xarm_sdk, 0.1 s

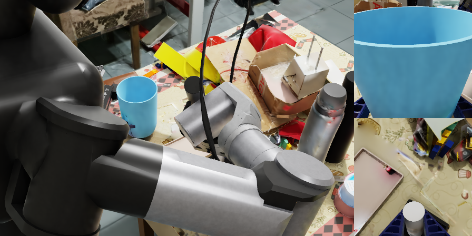R 391 -66 65, 41 30 -86, 59 -81 0, 24. L 313 171 62, 70 -70 -14, -71 -70 0, 87. Camera -103 -550 875, 42 56 -71, 80 -60 0
right.set_servo_cartesian([390.9, -65.7, 65.0, -179.8, -30.2, 35.7])
right.set_gripper_position(195)
left.set_servo_cartesian([312.5, 171.4, 61.8, 180.0, -82.2, -45.2])
left.set_gripper_position(715)

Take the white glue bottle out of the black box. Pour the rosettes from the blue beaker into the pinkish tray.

right.set_servo_cartesian([391.0, -66.7, 92.7, -179.7, -30.1, 35.6])
right.set_gripper_position(140)
left.set_servo_cartesian([313.6, 171.9, 60.0, 180.0, -82.1, -45.2])
left.set_gripper_position(612)
